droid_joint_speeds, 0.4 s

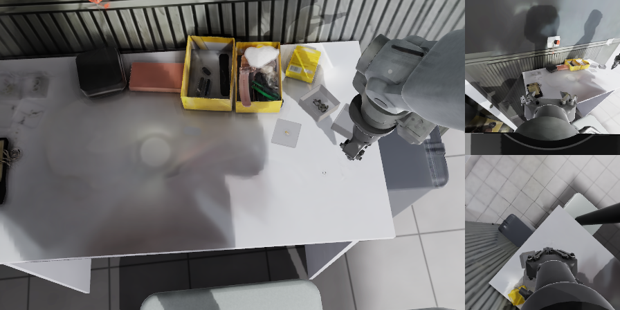R joints 76 72 -146 105 -61 32 17, 428 -253 45, 1 -1 -100, -70 72 -1, 4. L joints 133 -48 -112 -122 -52 35 49, 297 449 200, 75 -32 -58, -38 -93 2, 89. Camera 112 4 915, 36 -3 -93, -9 -100 0

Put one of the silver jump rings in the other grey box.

[-0.07, 0.01, 0.01, -0.20, -0.08, 0.05, 0.15, 1.00, 0.00, 0.00, 0.00, 0.00, 0.00, 0.00, 0.00, 0.00]
